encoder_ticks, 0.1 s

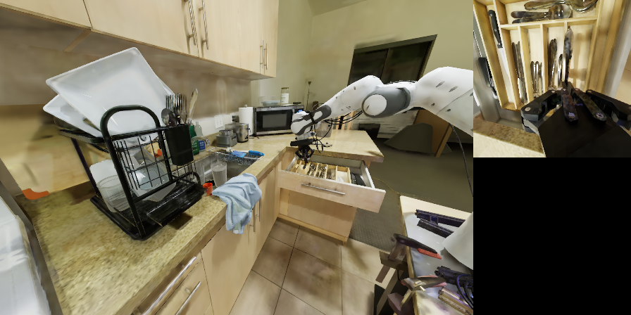R joints -23 57 -9 -65 -2 110 56, 609 -371 -53, -25 -4 -97, 96 13 -26, 7. Camera 327 672 382, 63 -69 -36, -75 -66 -5
1787,2692,1951,1306,2026,3295,2681,7

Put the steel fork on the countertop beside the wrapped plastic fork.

1794,2567,1940,1230,2020,3247,2661,0
